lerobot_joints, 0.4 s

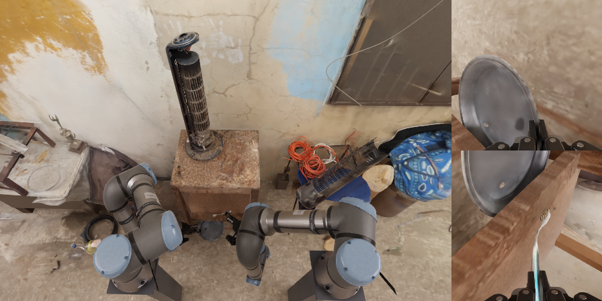R joints -17 -220 -58 70 57 -101, 414 45 -409, 73 55 -41, 2 58 81, 8. L joints -58 -209 -92 16 53 205, 335 221 -495, 14 -62 -77, -15 75 -64, 6. Camera -184 -5 1149, 56 4 -83, 3 -100 -3
{"right_j1.pos": -17.0, "right_j2.pos": -220.3, "right_j3.pos": -58.4, "right_j4.pos": 69.9, "right_j5.pos": 57.1, "right_j6.pos": -100.6, "right_grip.pos": 10, "left_j1.pos": -57.9, "left_j2.pos": -208.6, "left_j3.pos": -92.3, "left_j4.pos": 15.8, "left_j5.pos": 52.8, "left_j6.pos": 205.2, "left_grip.pos": 7}

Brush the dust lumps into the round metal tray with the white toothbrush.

{"right_j1.pos": -24.2, "right_j2.pos": -219.6, "right_j3.pos": -50.0, "right_j4.pos": 62.5, "right_j5.pos": 62.5, "right_j6.pos": -103.9, "right_grip.pos": 0, "left_j1.pos": -57.9, "left_j2.pos": -208.6, "left_j3.pos": -92.3, "left_j4.pos": 15.8, "left_j5.pos": 52.8, "left_j6.pos": 205.2, "left_grip.pos": 0}
